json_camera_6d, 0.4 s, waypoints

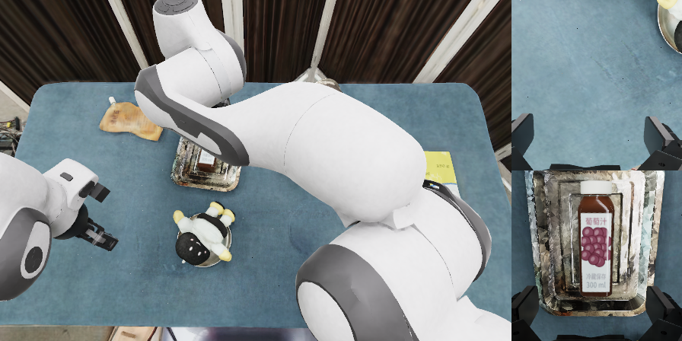R -130 -118 785, -2 43 90, 99 14 -4, 85. L -334 126 667, -1 37 93, 86 47 -18, 85. Camera 854, 1 -37 -93
{"right": {"position": [-0.130, -0.118, 0.785], "rotation": [0.149, -0.892, 0.426, 0.989, 0.145, -0.043], "gripper": 0.085}, "left": {"position": [-0.334, 0.126, 0.667], "rotation": [0.505, -0.799, 0.327, 0.863, 0.470, -0.184], "gripper": 0.085}}

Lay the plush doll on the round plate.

{"right": {"position": [-0.127, -0.115, 0.786], "rotation": [0.145, -0.887, 0.438, 0.989, 0.137, -0.051], "gripper": 0.085}, "left": {"position": [-0.334, 0.126, 0.667], "rotation": [0.505, -0.799, 0.326, 0.863, 0.470, -0.184], "gripper": 0.085}}
